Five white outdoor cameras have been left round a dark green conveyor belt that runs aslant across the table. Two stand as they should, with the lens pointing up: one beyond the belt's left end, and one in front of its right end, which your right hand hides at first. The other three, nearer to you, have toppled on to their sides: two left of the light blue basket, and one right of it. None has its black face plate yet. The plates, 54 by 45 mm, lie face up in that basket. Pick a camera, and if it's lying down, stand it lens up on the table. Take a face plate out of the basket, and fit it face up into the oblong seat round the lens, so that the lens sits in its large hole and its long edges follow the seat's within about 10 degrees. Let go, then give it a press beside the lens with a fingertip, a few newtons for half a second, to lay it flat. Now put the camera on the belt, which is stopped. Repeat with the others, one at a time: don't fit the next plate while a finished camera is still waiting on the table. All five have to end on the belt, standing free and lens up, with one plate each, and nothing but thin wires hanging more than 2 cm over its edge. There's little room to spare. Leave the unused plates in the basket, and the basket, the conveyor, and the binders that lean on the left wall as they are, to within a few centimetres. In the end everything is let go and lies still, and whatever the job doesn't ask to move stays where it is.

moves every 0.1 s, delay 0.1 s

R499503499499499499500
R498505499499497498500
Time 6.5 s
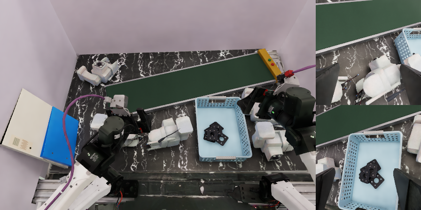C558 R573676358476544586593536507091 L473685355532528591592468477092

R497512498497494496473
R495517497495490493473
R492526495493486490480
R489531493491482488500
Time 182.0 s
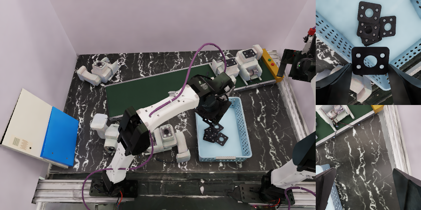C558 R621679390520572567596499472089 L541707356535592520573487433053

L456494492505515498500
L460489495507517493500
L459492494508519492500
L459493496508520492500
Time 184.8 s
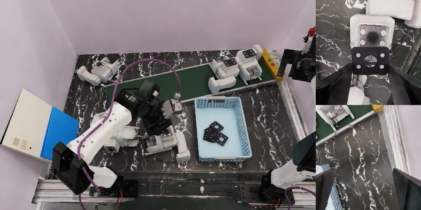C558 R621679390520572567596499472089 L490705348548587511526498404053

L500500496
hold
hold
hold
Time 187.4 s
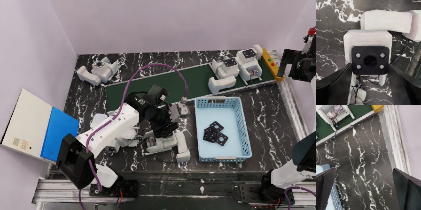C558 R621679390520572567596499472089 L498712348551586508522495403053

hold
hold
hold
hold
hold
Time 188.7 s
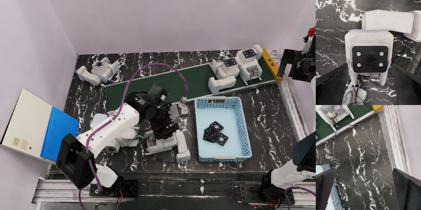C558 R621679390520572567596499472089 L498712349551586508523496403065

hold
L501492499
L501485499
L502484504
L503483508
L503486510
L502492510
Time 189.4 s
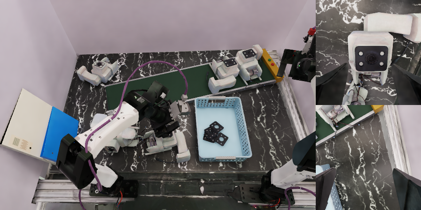C558 R621679390520572567596499472089 L498709350551585509523497403065

L501496507
L501498506
L502500505
L502501506
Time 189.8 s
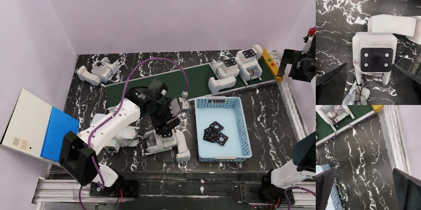C558 R621679390520572567596499472089 L499708352551586510524497403065

L502501505
L503499505
L503497504
L503497503
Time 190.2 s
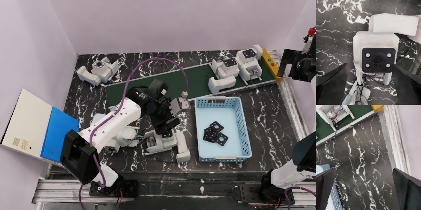C558 R621679390520572567596499472089 L498709353550586509524496403065

L503497503
L503497504
L503497503
L503496503
L502496501
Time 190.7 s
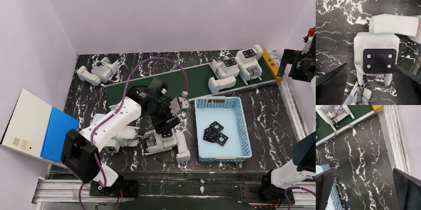C558 R621679390520572567596499472089 L499709353551586508523496403065

L501497500
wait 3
L499503499
L499505499
L498509498
L498513498
L498513498
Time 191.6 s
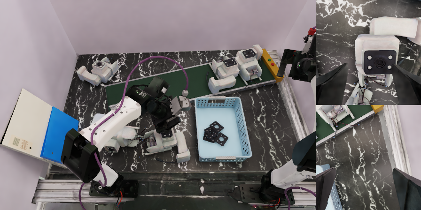C558 R621679390520572567596499472089 L499709354552585508522496403065

L496515496
L496515495
L495516495
L496513495
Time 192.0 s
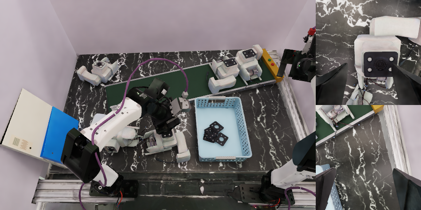C558 R621679390520572567596499472089 L499712353551585508522496403065

L496510496
L496508496
L496508495
L496508495
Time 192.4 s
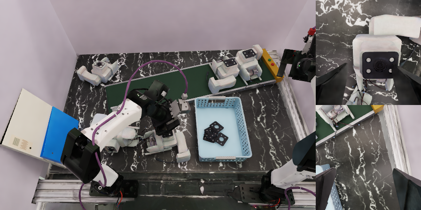C558 R621679390520572567596499472089 L499713353552585508522496403065

L496508495
L496508495
L495508495
L495508495
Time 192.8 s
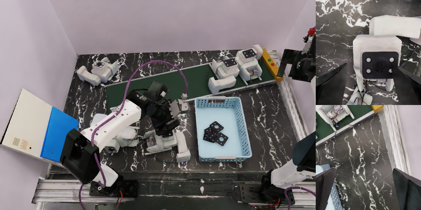C558 R621679390520572567596499472089 L499713353553585509522496403065

L495508495
L496508495
L496508496498500503500
L496508496498500503500
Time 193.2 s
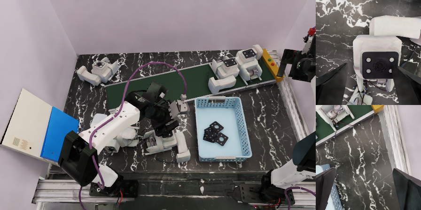C558 R621679390520572567596499472089 L499713353554584510522497403065

L496508496498500503500
L496508496498500503500
L496508496497500503500
L496508496497500503500
L496508496497500503500
L496508496497500503500
L496508496497500503500
L497498497497500503500
L498489498497500503500
L499477500497500504500
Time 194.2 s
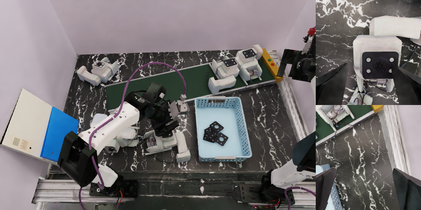C558 R621679390520572567596499472089 L499713353554584510522498403065

L501464502498500503500
L504468504
L504479504
L501492501
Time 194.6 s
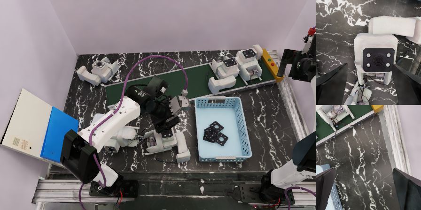C558 R621679390520572567596499472089 L499707353552585508522495403065

L501495501
L502494502
L502494503
L502494503
L502494503
L502494503
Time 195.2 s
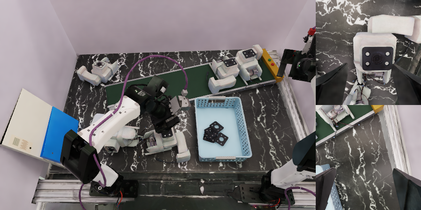C558 R621679390520572567596499472089 L498707353552585507522495403065

L502493504
L502493504
L501495503
hold
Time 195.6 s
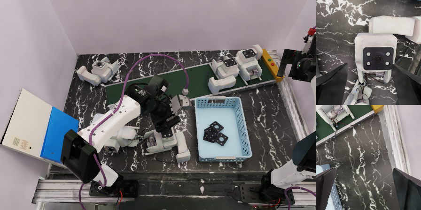C558 R621679390520572567596499472089 L499706353551585508522496403065

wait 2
L501502500
L501505500
L500510499
L500515499
L500520499
L499522498
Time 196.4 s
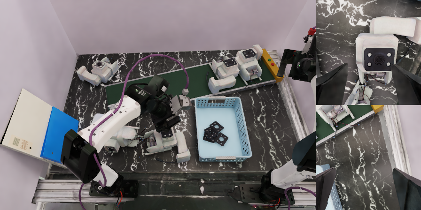C558 R621679390520572567596499472089 L499707353551585509522496403065

L500517499
L500514499
L500512499
L498513498
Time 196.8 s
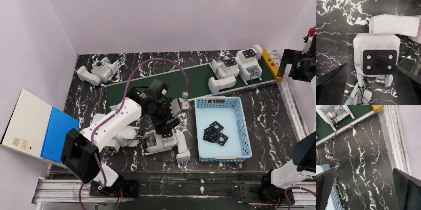C558 R621679390520572567596499472089 L499711353551586508522496403065

L498511497
L498510497
L498509497
L498507497
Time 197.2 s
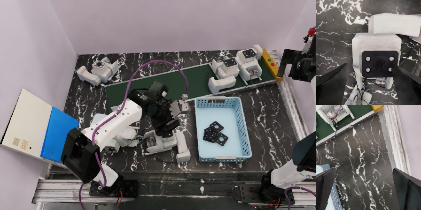C558 R621679390520572567596499472089 L499713353551586508522496403065

L497508496
L497508496
L497508496
L497508496
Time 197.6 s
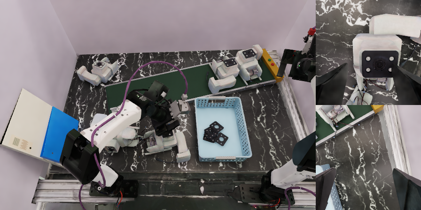C558 R621679390520572567596499472089 L499713353551585509522497403065

L497508496
L497508496
L497508496
L497508496497500502500
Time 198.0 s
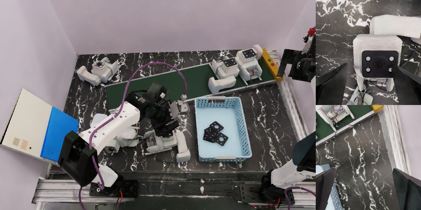C558 R621679390520572567596499472089 L499713353553584511522498403065

L497508496497500502500
L497508496497500502500
L497508496497500502500
L497508496497500502500
L497508496497500502500
L497508496497500502500
L498499497497500502500
L499490498497500502500
L500477499497500502500
L502464502497500502500
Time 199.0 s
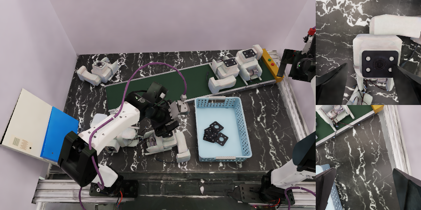C558 R621679390520572567596499472089 L498713352552585510522498403065

L503468504
L502480503
L499493499
L499496499
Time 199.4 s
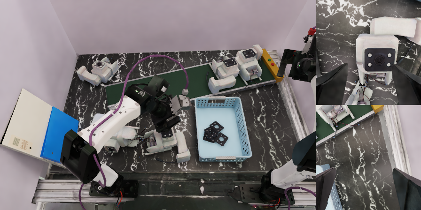C558 R621679390520572567596499472089 L499706354552585509522497403065

L500496500
L501495501
L501495501
L501495502
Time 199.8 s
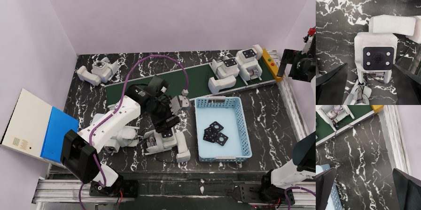C558 R621679390520572567596499472089 L499707353551586508522496403065

L502494502
L502493503
L502494503
L501496502
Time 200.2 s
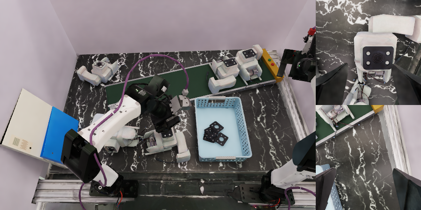C558 R621679390520572567596499472089 L499706353550586508522495403065

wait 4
L501503500
L501505500
L501510500
L501515500
L500520500
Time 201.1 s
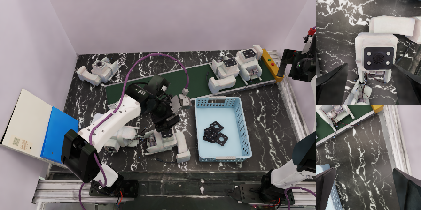C558 R621679390520572567596499472089 L499706354551586508522496403065

L499523499
L500518499
L500515499
L500513498
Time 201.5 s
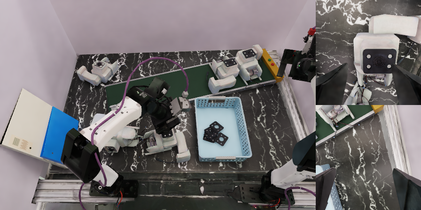C558 R621679390520572567596499472089 L499710353551586508522496403065

L498515497
L498513497
L498511497
L498510497
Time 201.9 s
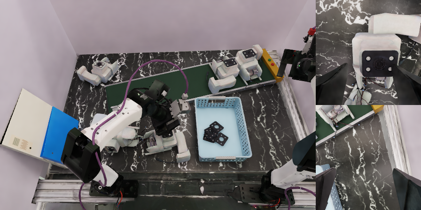C558 R621679390520572567596499472089 L498713353550586507522495403065

L498508497
L497507496
L497508496
L497508496
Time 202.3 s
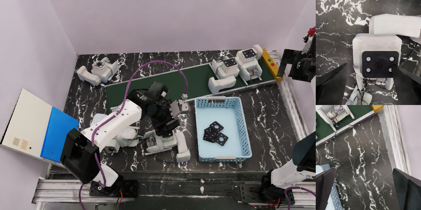C558 R621679390520572567596499472089 L499713353551586508522496403065

L497508496
L497508495
L497508495
L498508496
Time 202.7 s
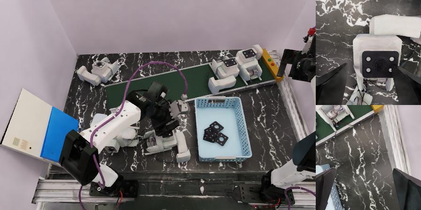C558 R621679390520572567596499472089 L499713353552585510522498403065

L498508496
L498508496497500502500
L498508496497500502500
L497508496497500502500
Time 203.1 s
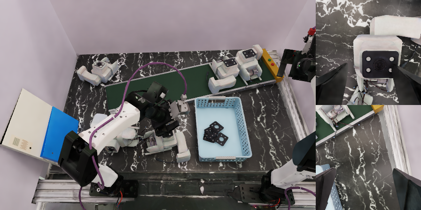C558 R621679390520572567596499472089 L499713353553584511522498403065

L497508496497500502500
L497508496497500502500
L497508495497500502500
L498499496497500503500
L499490497497500503500
L500477499497500503500
L501464503497500502500
L502469505
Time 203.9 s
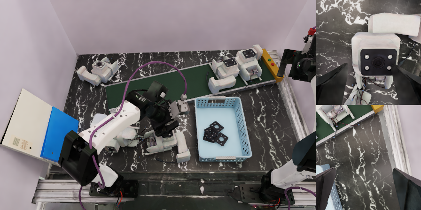C558 R621679390520572567596499472089 L498711352551585509522496403065

L501481504
L499494499
L500497499
L501496501
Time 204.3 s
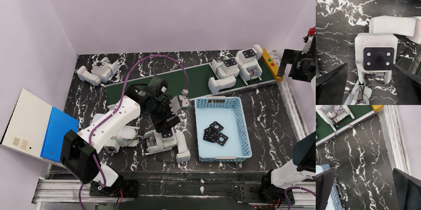C558 R621679390520572567596499472089 L499706353551585509522496403065

L501496501
L501496501
L501495501
L502495502
L502494502
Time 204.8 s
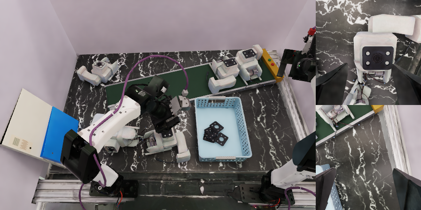C558 R621679390520572567596499472089 L498707353551586507522495403065

L503494503
L502495502
L501497501
L501498501
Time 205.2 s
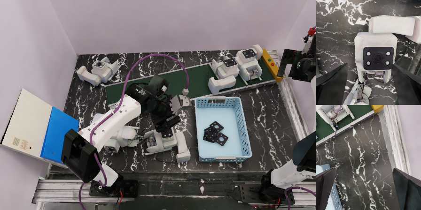C558 R621679390520572567596499472089 L499706353551586508522496403065

L501498500
hold
hold
hold
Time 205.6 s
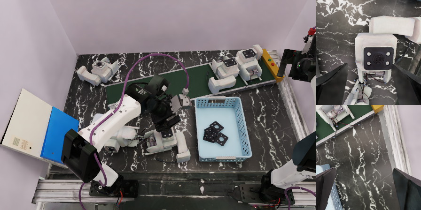C558 R621679390520572567596499472089 L499705353551586508522496403065

L500503500
L500506501
L500511501
L499517502
L499523502
L498525501
L499519501
L499516501
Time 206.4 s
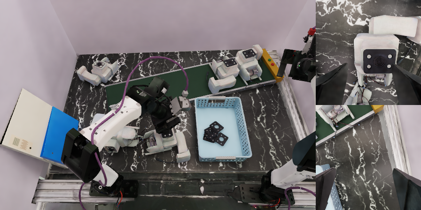C558 R621679390520572567596499472089 L499710353551586507522495403065

L498515500
L497517499
L497516498
L497514498
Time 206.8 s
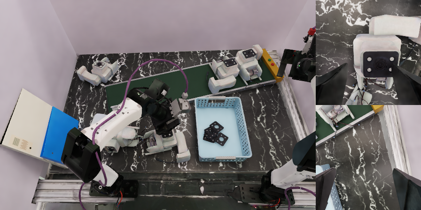C558 R621679390520572567596499472089 L499713353551586507522495403065

L496513497
L496512497
L495512496
L495512496
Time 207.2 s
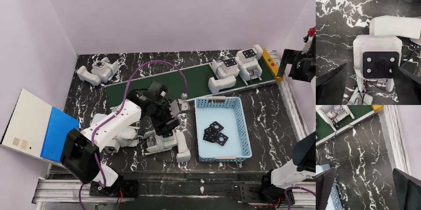C558 R621679390520572567596499472089 L499713353553585509522496403065

L495512496
L495512496
L495512496
L495512496
L495512496498500503500
